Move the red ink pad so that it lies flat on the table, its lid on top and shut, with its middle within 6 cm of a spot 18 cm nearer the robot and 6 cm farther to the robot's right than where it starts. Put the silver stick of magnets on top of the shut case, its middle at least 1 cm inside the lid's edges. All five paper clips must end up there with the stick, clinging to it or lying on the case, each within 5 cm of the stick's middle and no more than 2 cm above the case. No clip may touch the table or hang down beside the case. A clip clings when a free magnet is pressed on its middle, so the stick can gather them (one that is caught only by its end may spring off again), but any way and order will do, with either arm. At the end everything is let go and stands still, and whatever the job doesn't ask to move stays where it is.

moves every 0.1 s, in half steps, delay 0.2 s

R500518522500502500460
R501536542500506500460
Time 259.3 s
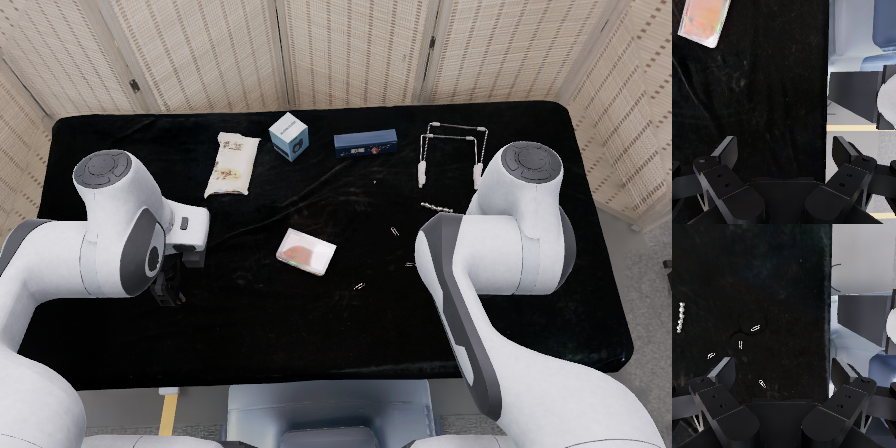C563 R557714334501600501499501400085e554628217 L429717329501600496501496400085e429629214

R502566576498510500460
R505580597498512500462
R504586607500512500471
R502584604500512500480
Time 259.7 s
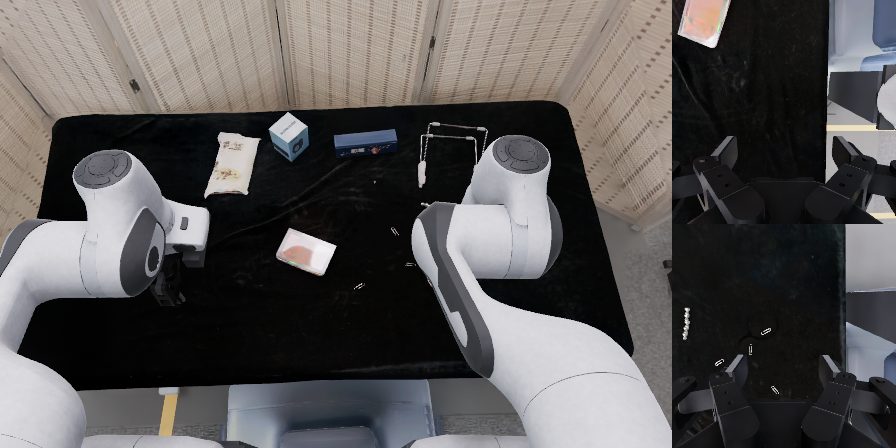C563 R557726347501600500492500400056e554624233 L429717329501600496501496400085e429629214

R503580602500512500489
R502580604500512502500
R502582604500514502500
R503582602500514500500
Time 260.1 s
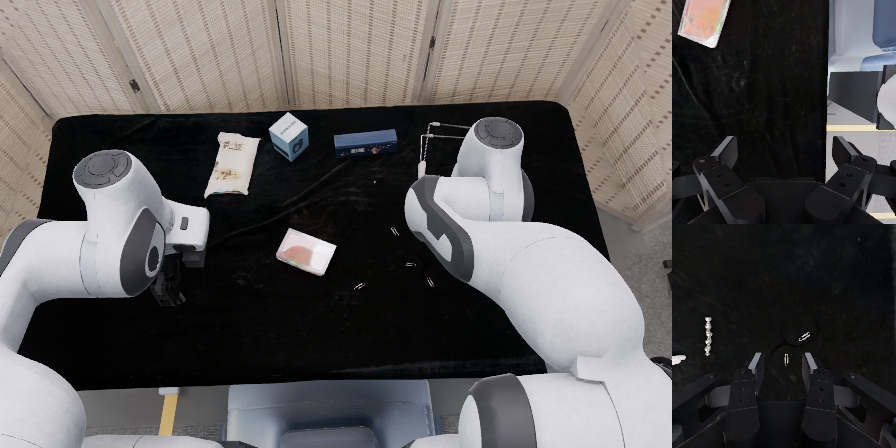C563 R558744368501600500483500401035e555623264 L429717329501600496501496400085e429629214

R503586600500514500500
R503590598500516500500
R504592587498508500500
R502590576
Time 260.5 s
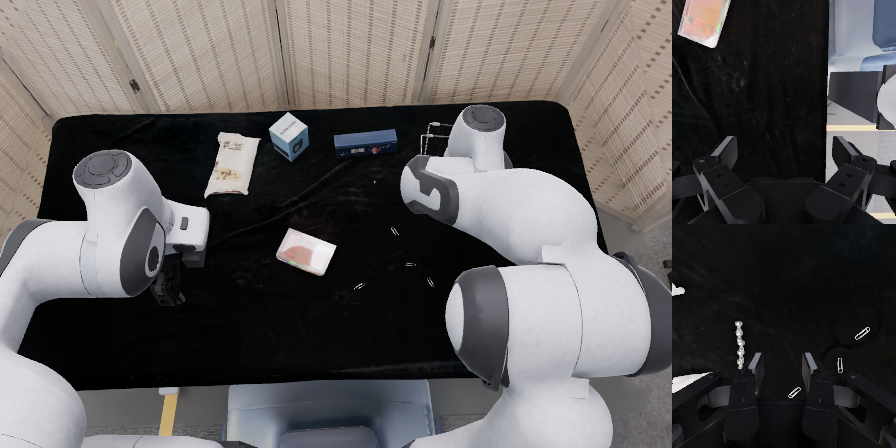C563 R559760386500600500473500404035e555631288 L429717329501600496501496400085e429629214

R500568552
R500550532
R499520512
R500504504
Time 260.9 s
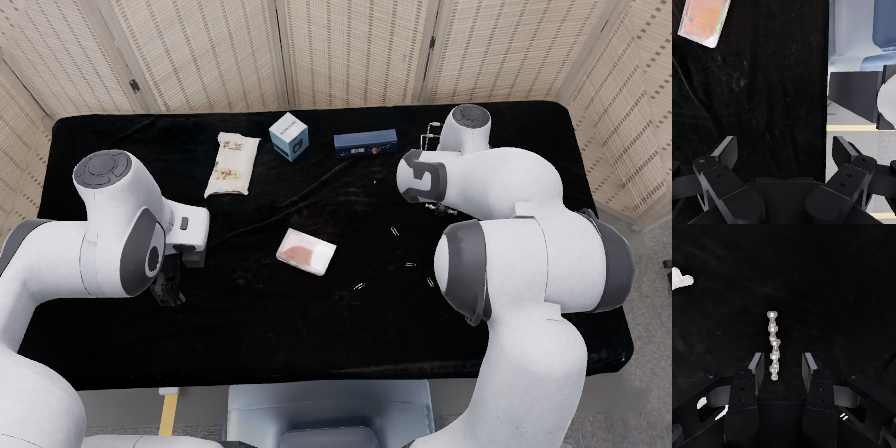C563 R559777399500600499471499404035e556643306 L429717329501600496501496400085e429629214

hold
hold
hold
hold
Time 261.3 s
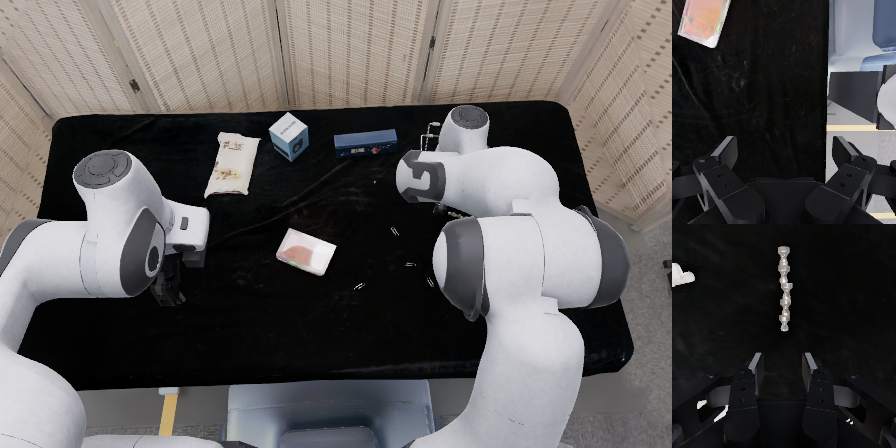C563 R559779401500600499471500404035e556644308 L429717329501600496501496400085e429629214

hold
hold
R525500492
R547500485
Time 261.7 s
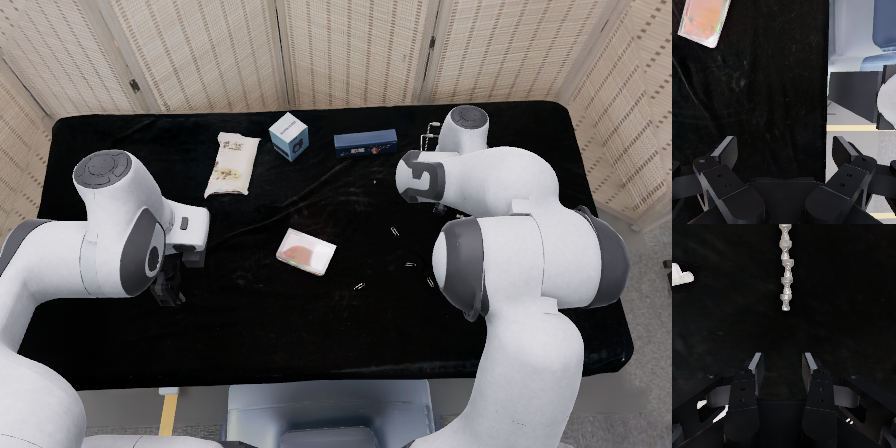C563 R559779400500600499471499404035e556644307 L429717329501600496501496400085e429629214

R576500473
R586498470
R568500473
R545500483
